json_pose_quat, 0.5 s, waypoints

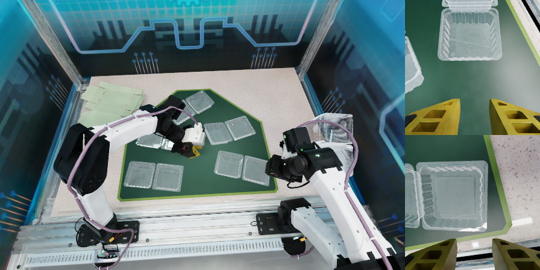R 151 -274 109, 29 12 -95, -26 -95 -19, 29. L 253 -10 103, -20 -66 -72, -96 29 0, 25. Camera -136 -6 824, 53 -3 -85, -6 -100 0
{"right": {"position": [0.151, -0.274, 0.109], "rotation": [0.079, -0.977, 0.143, -0.135], "gripper": 0.029}, "left": {"position": [0.253, -0.010, 0.103], "rotation": [0.302, 0.551, -0.746, 0.223], "gripper": 0.025}}

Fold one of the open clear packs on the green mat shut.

{"right": {"position": [0.179, -0.275, 0.019], "rotation": [0.068, -0.978, 0.142, -0.140], "gripper": 0.030}, "left": {"position": [0.251, -0.009, 0.105], "rotation": [0.304, 0.549, -0.746, 0.222]}}
